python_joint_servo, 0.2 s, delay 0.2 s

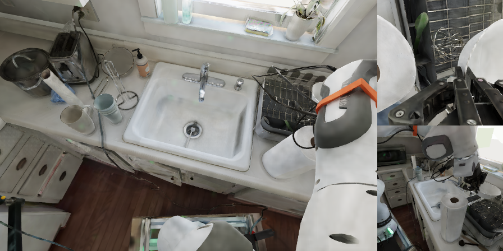R joints -34 -13 -19 -122 14 134 55, 384 -451 321, 43 -17 -89, 80 -37 46, 4. Camera 103 36 809, 45 -3 -89, -4 -100 1
arm.servo_j([-0.593, -0.226, -0.328, -2.137, 0.240, 2.332, 0.959])
arm.gripper.move(0.004)

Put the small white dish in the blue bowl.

arm.servo_j([-0.627, -0.186, -0.413, -2.091, 0.265, 2.285, 0.843])
arm.gripper.move(0.000)
